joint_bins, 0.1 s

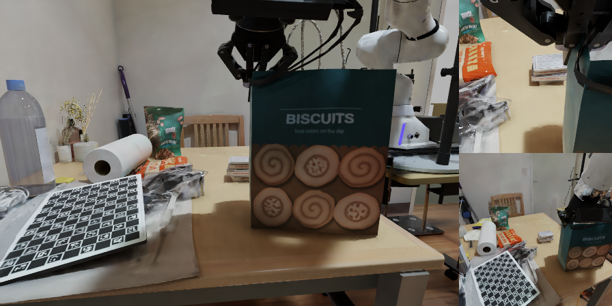R joints 54 50 -26 -60 -2 89 138, 583 351 237, -4 -48 -88, -97 21 -7, 6. Camera 694 808 230, -14 -97 -21, -99 14 -1

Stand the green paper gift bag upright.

128 128 128 127 128 128 128 0
